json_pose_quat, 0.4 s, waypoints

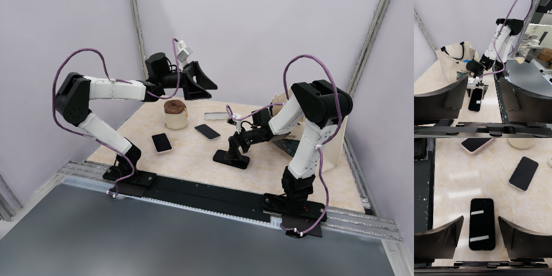R 212 -51 57, 13 86 -48, 99 -16 -1, 86. L 174 25 338, -2 -99 13, -100 3 4, 79. Camera -570 -147 668, 79 20 -57, 24 -97 0
{"right": {"position": [0.212, -0.051, 0.057], "rotation": [0.334, -0.658, -0.556, -0.382], "gripper": 0.086}, "left": {"position": [0.174, 0.025, 0.338], "rotation": [0.549, 0.471, -0.461, 0.515], "gripper": 0.079}}

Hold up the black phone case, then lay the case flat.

{"right": {"position": [0.211, -0.051, 0.056], "rotation": [0.335, -0.656, -0.558, -0.383]}, "left": {"position": [0.179, 0.021, 0.345], "rotation": [0.537, 0.468, -0.453, 0.536]}}
